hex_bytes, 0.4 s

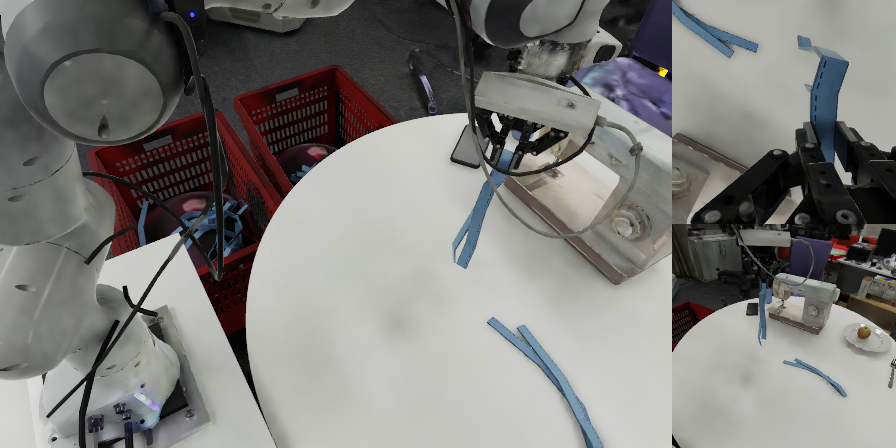R 257 484 525, 0 100 0, -89 0 45, 19. Camera 843, 0 77 64, 100 0 0

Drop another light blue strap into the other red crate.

803803800800800800FEC
